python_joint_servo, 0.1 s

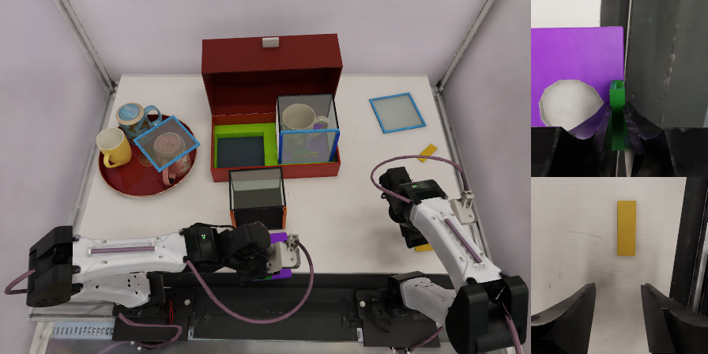R joints 11 63 43 -72 41 96, 160 -360 104, 9 -64 -76, -99 -10 -4, 46. L joints -75 68 42 -26 7 7, 57 28 94, 2 -58 -81, -100 -9 3, 12. Camera -174 9 981, 49 2 -87, 1 -100 -1
right.servo_j([0.198, 1.096, 0.751, -1.263, 0.717, 1.684])
right.gripper.move(0.046)
left.servo_j([-1.314, 1.193, 0.734, -0.450, 0.116, 0.116])
left.gripper.move(0.012)

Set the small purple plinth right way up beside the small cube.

right.servo_j([0.193, 1.113, 0.752, -1.290, 0.713, 1.686])
left.servo_j([-1.278, 1.243, 0.608, -0.290, 0.107, 0.176])
left.gripper.move(0.000)
